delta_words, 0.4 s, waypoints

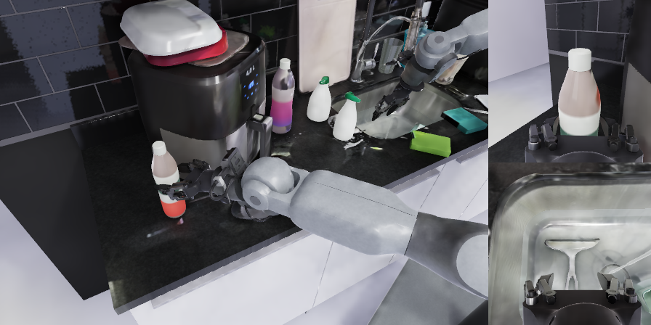R 481 676 955, -15 94 30, 89 0 46, 70. L -196 545 533, -84 34 42, 45 0 90, 66. Camera 842, -1 68 73, 100 2 0

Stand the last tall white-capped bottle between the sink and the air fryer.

R right 14 up 79 near 20 tipaway 0 open 19 L right 8 up 19 near 6 tipaway 0 close 25
